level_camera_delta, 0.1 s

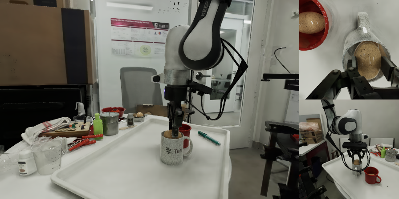R 86 214 537, -1 100 0, 9 0 -100, 43. Camera 326, 0 18 98, 100 -1 0

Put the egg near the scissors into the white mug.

R496504502500500500460
